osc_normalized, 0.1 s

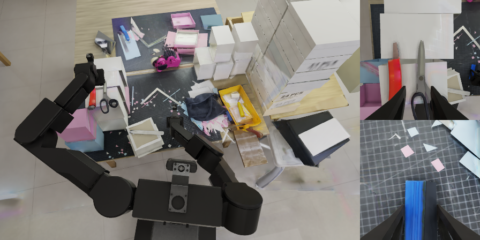R 538 72 14, 47 5 -88, 13 -99 1, 44. L 509 436 411, 33 8 -94, 25 -97 1, 34. Camera -84 -2 1266, 45 3 -89, 10 -99 2

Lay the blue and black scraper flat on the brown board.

[0.000, -0.009, 0.060, -0.007, 0.001, -0.006, 0.21, 0.000, 0.000, 0.000, 0.000, 0.000, 0.000, 0.30]
